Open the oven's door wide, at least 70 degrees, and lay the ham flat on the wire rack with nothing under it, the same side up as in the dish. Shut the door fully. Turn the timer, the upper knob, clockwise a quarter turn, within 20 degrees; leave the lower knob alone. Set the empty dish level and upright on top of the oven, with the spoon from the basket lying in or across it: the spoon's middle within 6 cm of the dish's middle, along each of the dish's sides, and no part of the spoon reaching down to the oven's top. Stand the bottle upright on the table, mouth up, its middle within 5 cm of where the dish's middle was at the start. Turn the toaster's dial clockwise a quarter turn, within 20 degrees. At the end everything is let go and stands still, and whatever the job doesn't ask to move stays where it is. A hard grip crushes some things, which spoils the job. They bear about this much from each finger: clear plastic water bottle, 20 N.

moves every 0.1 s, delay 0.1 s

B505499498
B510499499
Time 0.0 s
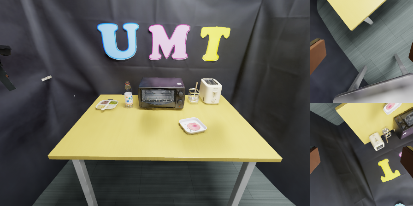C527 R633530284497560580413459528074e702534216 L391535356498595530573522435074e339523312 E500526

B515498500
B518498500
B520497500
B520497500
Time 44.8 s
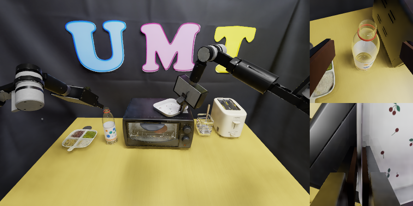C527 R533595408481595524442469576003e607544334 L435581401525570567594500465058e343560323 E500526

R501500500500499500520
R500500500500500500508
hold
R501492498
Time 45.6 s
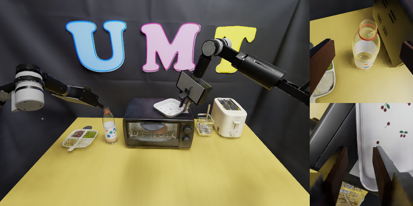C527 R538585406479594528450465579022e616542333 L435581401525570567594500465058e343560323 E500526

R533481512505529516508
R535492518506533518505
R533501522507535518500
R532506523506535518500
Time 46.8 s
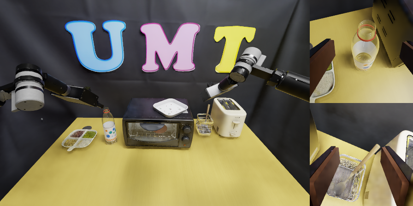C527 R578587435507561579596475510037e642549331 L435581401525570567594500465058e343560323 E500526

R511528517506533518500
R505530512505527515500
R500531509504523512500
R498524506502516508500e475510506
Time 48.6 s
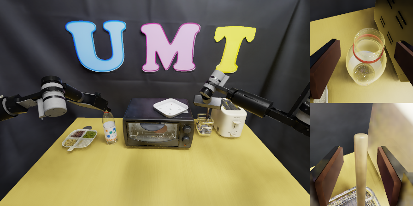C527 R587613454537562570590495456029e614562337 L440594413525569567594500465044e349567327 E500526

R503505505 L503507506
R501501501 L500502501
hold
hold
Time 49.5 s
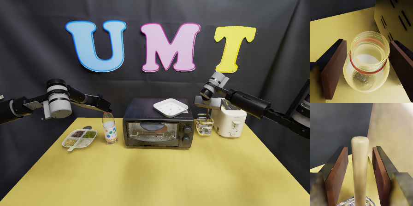C527 R588614455537562569590495456020e613563337 L441596415525569567594500465034e350568327 E500526

R500500500500500500494 L500500500500500500494
R500500500500500500494 L500500500500500500494
R500500500500500500494 L500500500500500500494
R500500500500500500495 L500500500500500500494
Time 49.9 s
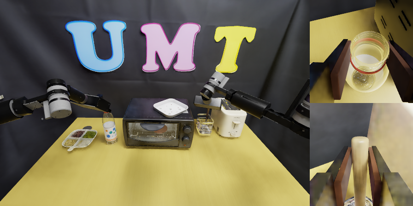C527 R588614455537562569590495456012e613563337 L441596415525569567594500465027e350568327 E500526

R500500500500500500495 L500500500500500500494
R500500500500500500495 L500500500500500500495
R500500500500500500495 L500500500500500500495
R500493501500500500507 L500495499500500500507
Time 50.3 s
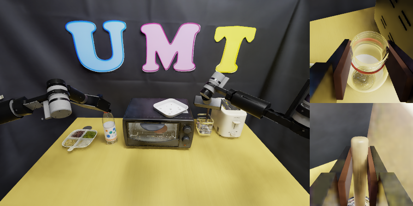C527 R588614455537562569590495456011e613563337 L441596415525569567594500465026e350567327 E500526

R501486503 L499490497
R501475503501500500500 L499485493
R501467503502500499500 L499482491
R500459501503500499500 L499482486
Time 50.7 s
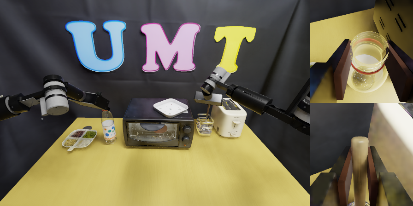C527 R588604456538561570590495456011e612558337 L440590412525570567594500465026e349565327 E500526

R499454498505500498500 L498484481
R499454498505500498500 L498488484
R499457498504500499500 L499491488
R499467498503500499500 L500496494
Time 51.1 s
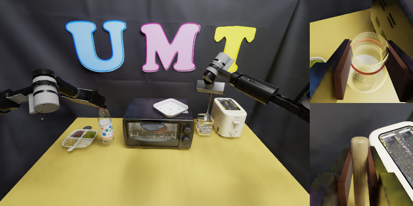C527 R588585455539555574590496456011e613550336 L440585405525570567594500465026e348562326 E500526

R500476499503500499500
R500488499
R501498500
hold
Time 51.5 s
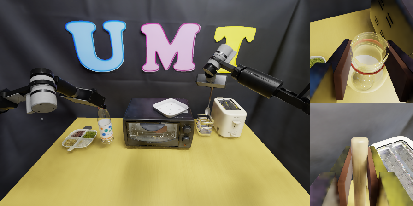C527 R587579455539553575590496456011e613547335 L440585405525569567594500465026e347562326 E500526

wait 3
R498496496498502503500 L501499491
R497493493496503506500 L503499483500502500500
R493487489495504511500 L505499469500504500500
R492482484493506515500 L507499457500504500500
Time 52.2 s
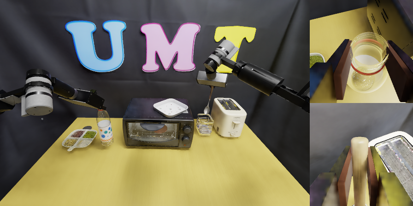C527 R586576452537561570588502452011e610543334 L441585397527570567593500462026e346562325 E500526

R488477479491508519500 L521498454500507500500
R485473474490509523500 L533498450500510500500
R478479471493513524500 L546499461500511500500
R472486468494518525500 L556499472500512500500e536503517
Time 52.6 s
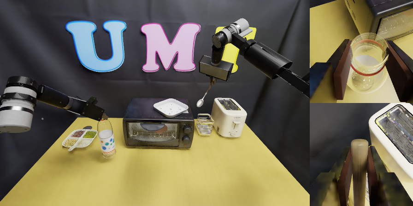C527 R580567440524580556574522437011e606535332 L455584377535570562587500451026e350561327 E500526

R466497467497520522500 L560500477500512500500e542505518
R464506469501521518500 L561501480500512500500
R464514472503521515500 L561501480500513500500
R464518473503522512500 L561501479500513500500
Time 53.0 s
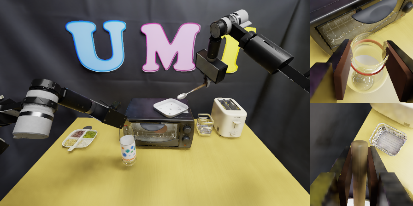C527 R564569426516586549540540418011e604535331 L481584368547569555576500435026e368561333 E500526

R463520473503522511500 L561502478500513500500
R463519473504521512500 L560502478500514500500
R468519476504518510500e493508502 L559503478500514501500e545505505
R472520479503516509500e491507501 L559504477500513501500e547505503
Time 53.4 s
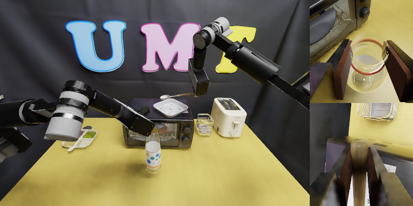C527 R549578415517586549504549413011e602541333 L508585359557570544561500421026e386561336 E500526

R482520487502511506500 L560505476500514500500
R490521493501505504500 L560506475500515500500
R496517496500502503500 L558506476500515500500
R499514499 L559506475500515500500
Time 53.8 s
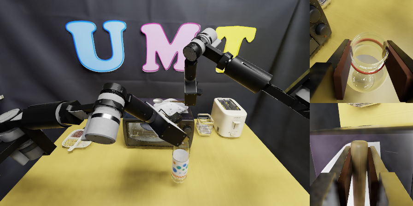C527 R544586411515586548490550414011e601545334 L534587349566569530542500409026e406562335 E500526

R500513500 L552506478500513500500
R500513500500501501500 L548506480500511500500
R500512500 L530511487500507500500e521493494
R500511500500500501500 L514515493500504500500e506494498
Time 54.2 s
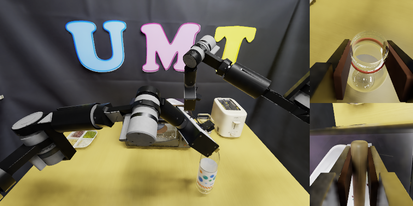C527 R544591411515586548489550414011e603549335 L554590340570569519526499404026e419562333 E500526

R500506500 L505514499
L500513499
L500507499
L500502500e500496500
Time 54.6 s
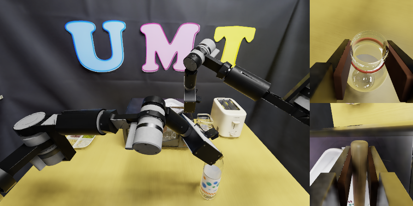C527 R543593411514586548489550414011e604550335 L554595340570569518525500403026e420562333 E500526

hold
hold
hold
hold
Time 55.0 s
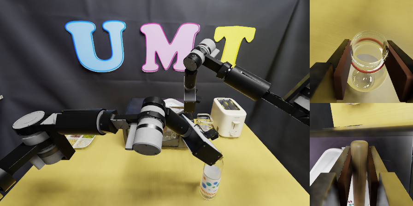C527 R544593411514586548489550414011e604550335 L554595340570569518525500403026e420562333 E500526

R500500500500500500520 L500500500500500500526
R500500500500500500520 L500500500500500500526
R500500500500500500506 L500500500500500500508
R500499500 L499499500e498489499
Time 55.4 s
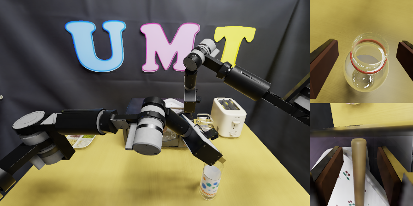C527 R544593411514586548489550414030e604550335 L555595340570569518525500403051e419561333 E500526

R499494497 L494495499e494484500
R498489493 L490490499
R497479488500500500506 L482481495500500500505
R495471485500500500506 L475474493500500500505
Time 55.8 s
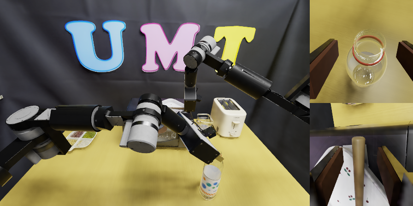C527 R543588407515587548489550414034e603547335 L550591339570569518525500403055e415556333 E500526

R494468484501500500505 L473472493
R494468483 L472472493
R495475487 L479478495e480479499
R496483491 L487485496e486482498
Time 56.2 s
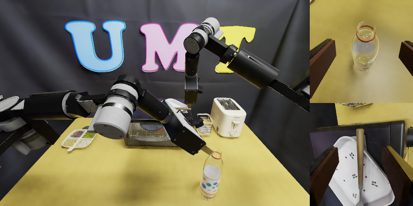C527 R541575401515586549489550414039e602541333 L539580336570569518525500403056e407550334 E500526

R498492496 L493493498
R499498499 L498498500
hold
hold
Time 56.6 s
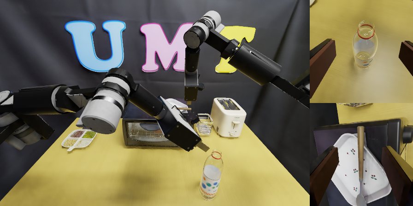C527 R541573400515586549489550414039e601539332 L537578336570569518525500403056e404547334 E500526

hold
hold
hold
hold
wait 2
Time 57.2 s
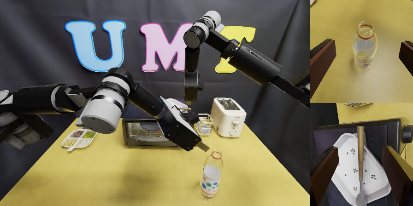C527 R540573400515586549489550414039e601539332 L537578336570569518525500403056e404547334 E500526

hold
hold
hold
hold
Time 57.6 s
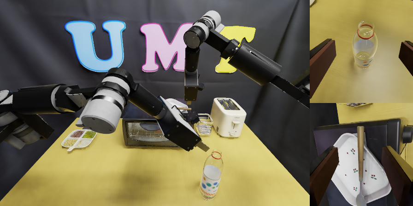C527 R540573400515586549489550414039e601539332 L537578335570569518525500403056e404547334 E500526

hold
hold
hold
hold
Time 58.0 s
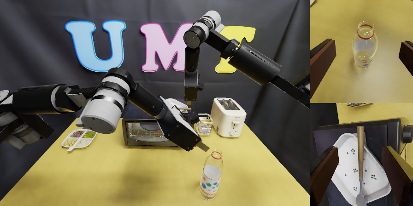C527 R540573400515586549489550414039e601539332 L537578335570569518525500403056e404547334 E500526

done
